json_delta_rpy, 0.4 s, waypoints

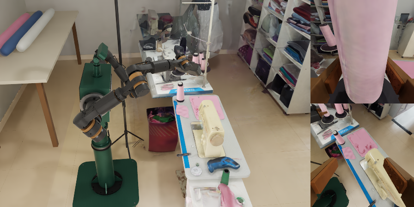R 621 -22 478, 41 58 -70, 81 -58 0, 58. L 661 583 231, 99 3 -11, 3 -100 0, 45. Camera 238 -1540 1310, 8 82 -56, 100 -10 0

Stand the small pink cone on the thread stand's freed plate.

{"right": {"position": {"x": 7.6, "y": -7.9, "z": -4.2}, "rotation": {"roll": 0.0, "pitch": 0.0, "yaw": -0.9}, "grip": 0.79}, "left": {"position": {"x": -3.6, "y": 3.5, "z": -1.4}, "rotation": {"roll": 0.0, "pitch": 0.1, "yaw": 0.6}, "grip": 0.45}}
